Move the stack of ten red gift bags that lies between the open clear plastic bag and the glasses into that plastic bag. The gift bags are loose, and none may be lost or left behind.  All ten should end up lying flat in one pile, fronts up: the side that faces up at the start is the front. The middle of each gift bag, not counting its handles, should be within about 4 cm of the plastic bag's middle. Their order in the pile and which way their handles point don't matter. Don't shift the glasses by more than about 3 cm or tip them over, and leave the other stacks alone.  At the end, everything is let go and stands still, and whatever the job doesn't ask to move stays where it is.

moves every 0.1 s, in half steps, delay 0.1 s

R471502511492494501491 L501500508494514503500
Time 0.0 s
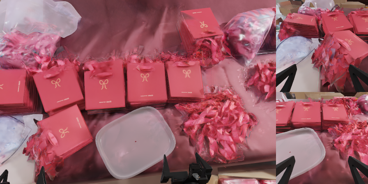C565 R553677283492537593600500509099e575674165 L437677270490536593599499511099e438674149

R444508521482490502490 L500502516487528509500
R450496523492492501495 L485496515493518511500
R444498523490490503491 L488494521493518511500
R438516518480488502490 L508506517485528509500
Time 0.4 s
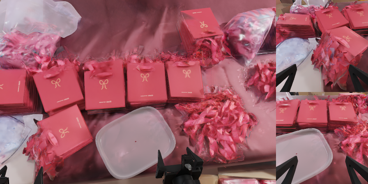C565 R546676286487544589599501514087e573674172 L437677271502542591600503497099e430672151

R450506521490492503495 L492502515491520511500
R444500523489490505491 L482498518491518511500
R436514520480488502490 L500508518485528509500
R446508519488490503495 L492504519491518509500
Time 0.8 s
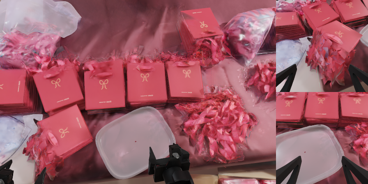C565 R536679290481556581598504521070e569674180 L440678274518551584597506475099e420668157

R442498523489490505490 L484500519491518511494
R438512520480488502490 L501508514485528511494
R444508519486490503500 L491506515489518511500
R440500522489490505491e487488549 L484498523491516509500
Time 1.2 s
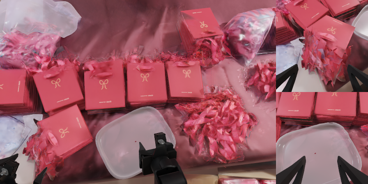C565 R525678295474562575596508527059e565673189 L438678277526558577592510461094e411663165

R436512518482488504491e488486557 L498508516485528509500
R450512515486490499495 L488508517489518509500
R454504522488492501490 L480502520491516511500
R434512520480488502490 L497508514485528511500
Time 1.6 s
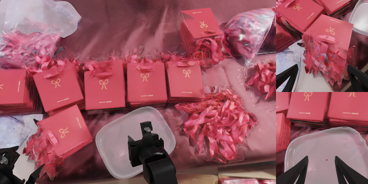C565 R517679298469567567594512531047e563671198 L439678279535564569584511447094e405659172

R442508517486490503500 L489510515487518509500
R442500521488490503491e487478553 L480500522489516509495
R438514516480488502491e488472559 L493508513485526511495
R456514518486490497495 L487512515489516511500
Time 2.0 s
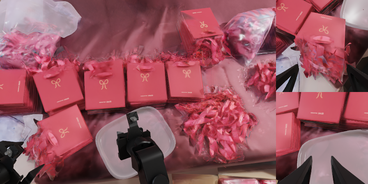C565 R504680301462575554591519538030e558667208 L441679281544573553570509429089e400652182

R456508520486492501490 L484502521489516507500
R436516516480488502490 L491508513483526510500
R446512515486492503500 L484510517487516511500
R448502515488492501491e487466551 L484500521491512507500
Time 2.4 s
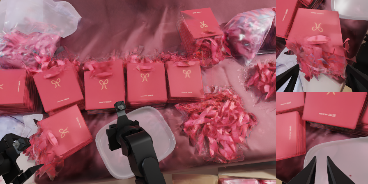C565 R497681306459579547589523540019e555662217 L441679284547578542559507420089e398647191

R451512509484490500491e493464552 L487508509487518509500
R460514518486490495495 L487514511485518509500
R481508512490496499500 L487502513494508503500
R476512502490496501490 L489502513496504504494
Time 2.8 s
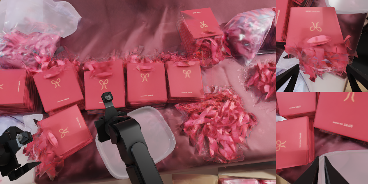C565 R489681310456582538586526543010e552655226 L439678286548582531548505413089e397640200

R470510501490494501490 L495506506493510505494
R469506505490496501500e493472531 L496510504491510505500
R475498508494498501500e499472532 L499500510494506501500
R485506507497494494500 L499498510496506502500
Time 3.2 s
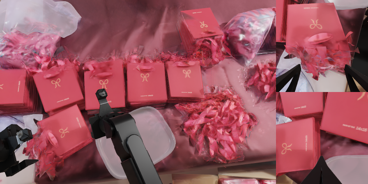C565 R482681310452582532584531545000e550652230 L439679286547585524542502409083e397637204

R495514506494498497500 L499504506496506504500
R491512505494498499500 L499504506496504504500
R486506503494496499500 L501504506496506502500
R488502503 L501502506496504502500
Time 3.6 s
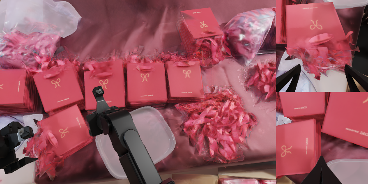C565 R482683311453584529584531545000e549649233 L438680287547586520539501408083e398636206

R486500499e501486514 L499502506
R488502495e503490510
R500506498
R510504505
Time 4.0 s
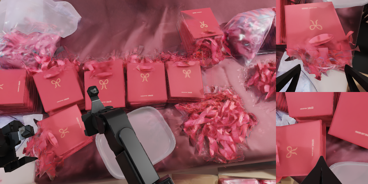C565 R478682310452583527582533546000e549647235 L439680287547586519538500407083e398635208

R508504503
R506502503
R504502502
hold
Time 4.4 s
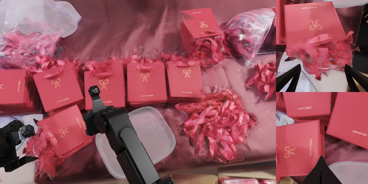C565 R479682311452584527583532546000e549647235 L439680288547586519537500407083e399634208

hold
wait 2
R494524501 L504530498497500506500
R490548503500500496500 L510560499495498512500
R488554495 L516560498493498509500
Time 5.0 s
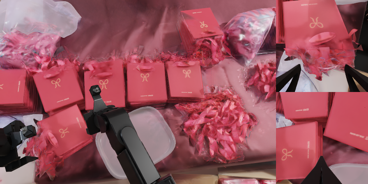C565 R480685313453583529584532545000e549646235 L438683288543588519538501407083e399635209

R481554492 L514558497493500509500
R474548498500498498500 L502560496493500513500
R478544496 L503554494493500509500
R483536492 L504544496495500506500
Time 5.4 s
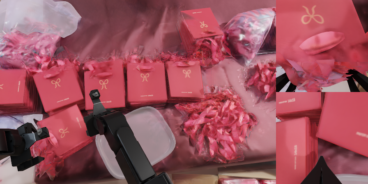C565 R478696313455584529584530544000e546644237 L441695289536592515537501407083e404637212

R485528491 L502538496
R485520491 L500534496
R485512491e495490508 L498522498
R485508492e497488510 L498516498
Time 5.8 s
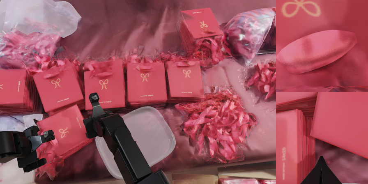C565 R476700312454585528584531544000e544643238 L442701288536592514538499407083e406638213

R490508497 L498516500
R496510498 L498514500
R495510493 L498512500
R492508495 L496510502
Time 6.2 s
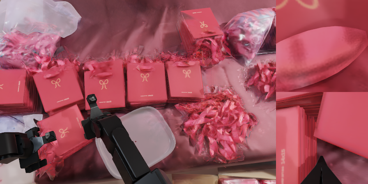C565 R476702313456585528584529545000e544641239 L443703288536592514538499407083e407638214

R492508495 L496510500
R492508495 L496514498
R488506495 L498516496
R489508493 L499518494
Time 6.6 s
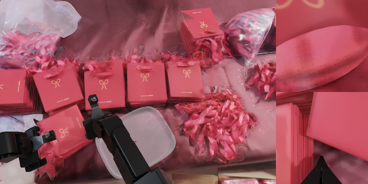C565 R477703313456585529585529545000e544641239 L442703289536592515538500407082e407637215

R489508489 L499516492
R489508489 L499514494
R487506487e498496502 L498512496
R489508487 L498512496
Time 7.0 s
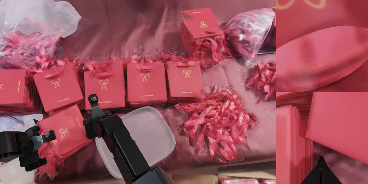C565 R476703313455585529585530544000e544640240 L442703289536592515537500407083e407637215

R493508491 L498512496
R495504493 L499512494
R499506494 L499514494
R496504496 L500512496
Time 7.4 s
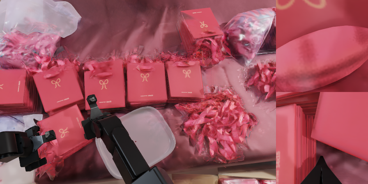C565 R476703313455585528584530545000e543640240 L442703289536592515537500407083e407637215

R496504496 L498512496
R496504496 L499512494
R496504496 L498512496
R498504496 L500510496
R498504496 L498512496
R498504496 L500512496
R498504496 L498512496
R498504496 L499514494
R498504496 L499514494
R499498492 L500502496
R501492490498498504500 L500492496
R501494486495494510500 L504492500
R511496491495496512500 L506494505
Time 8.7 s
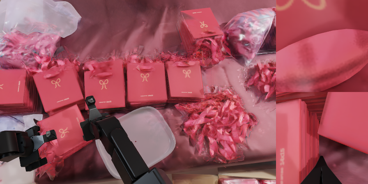C565 R474703311454585526583531546000e544641240 L442703289534593513538499407083e408637215

R517498494497498510500 L506498505
R513498489497498512500 L508500503
R507500491497500508500 L508502503
R504502496 L510502503
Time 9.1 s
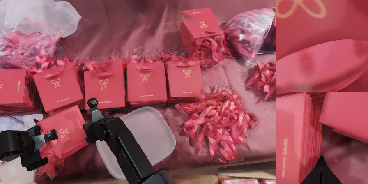C565 R476702308448582523579537549000e547643239 L444703290535593513538499407083e408637215

R494502497e501494506 L510504503
R488502497e495490508 L510506501
R492500499 L510506499
R492500497 L512506501
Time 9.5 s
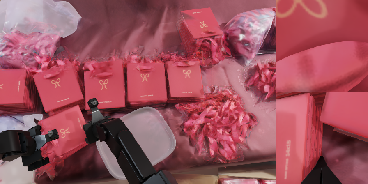C565 R475703309448582523579537548000e548642239 L444703290534593513538499407083e409637216

R486500495 L514506501
R483498492 L514506501
R479498490 L516506504
R475498488 L520506504
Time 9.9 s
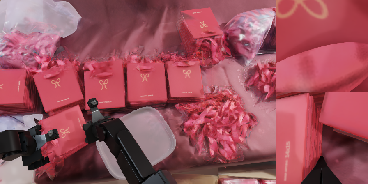C565 R475703309448582524580537547000e547642239 L444703290534593514538500407082e409637216

R477498488 L518506502
R479498488 L518506500
R479498488 L518504500
R479498488 L518504500
R479498488 L518504500
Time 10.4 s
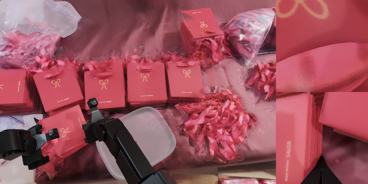C565 R475703309449582524581537546000e547642239 L444703290534593514538500408082e409637216

R479498488 L518504502
R479498488 L518504502
R479498488 L518504500
R479498488 L518506500
R479498488 L518504502
R479498488 L518504502
R479498488 L518506500
R479498488 L518504500
R485498492 L512506497
R492498495 L507508495
R496498498 L503506494
R498498500 L501504494
L500502496
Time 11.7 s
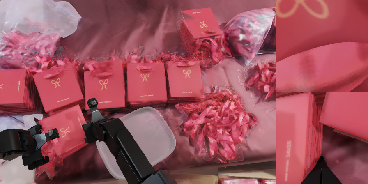C565 R475703309448582523580537547000e547642239 L444703291534593514538500408082e409637216

hold
R496498498 L500500498
R494498497 L504500500
R490498495 L506502501
R489498493 L510502501
R485498492e497494506 L512500503
R483498490e497492506 L514500503
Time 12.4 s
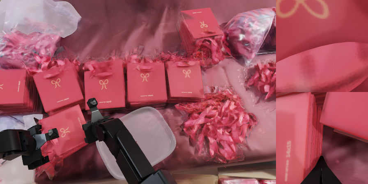C565 R475703309448582523580538546000e547642239 L444703291534593514538500408082e409637216

R483500488 L516500502
R485500489 L516502502
R485502489 L516502502
R485502489 L516502502
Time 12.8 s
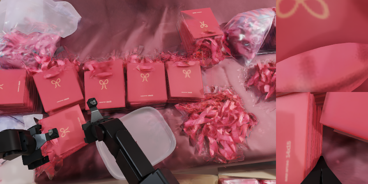C565 R474703309449583523581537547000e547640240 L444703291534593514538500408082e409637216

R485502489 L516502502
R485500489 L516502502
R485500489 L516502502
R485500489 L516502502
R485502489 L516502502
R485502489 L516502502
R485500489 L516502502
R485500489 L516502502
R485500489 L516502502
R489504491 L512502497
R495506493 L508502497
R496504496 L504502496
R498504498 L500502496
R498504496 L500502496
R498504496 L500502496
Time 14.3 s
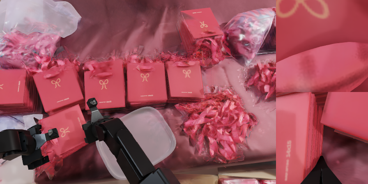C565 R474703309448582523580537548000e548640241 L444703291534593514538500408082e409637216

R494502495 L502502496
R493502493 L506502499
R489502491 L508502501
R485500489 L510502501
R483502488 L512502501
R483504486 L514502501
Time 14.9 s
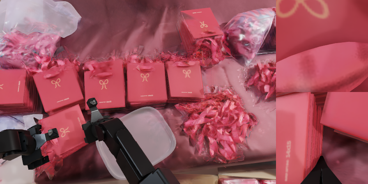C565 R474703309448583523580537547000e547640241 L444703291534593514538500408082e409637216

R483502486 L514502501
R483502486e496498502 L514502501
R483504486e498498502 L514500501
R485504487 L514502501
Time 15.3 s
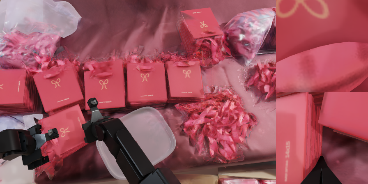C565 R474703309449582523581537546000e548640241 L444703291534593514538500408082e409637216

R483502486 L514500501
R483502486 L514502501
R485504487 L514500501
R483504486 L514502501
R485504487 L514500501
R483502486 L514500501
R483502486 L514500501
R485504487 L514502501
R485504487 L514502501
R485500487 L516500504
R485498487 L518500504
R483496488 L520498504
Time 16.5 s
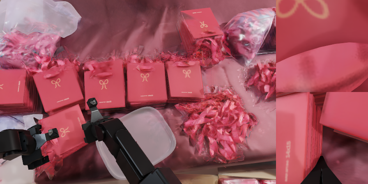C565 R474703309449583524581537546000e548639241 L444703291533593514538500408082e409637216

R483496488 L522498506
R483494488 L520498504
R483494488 L520494504
R483492488 L518494504
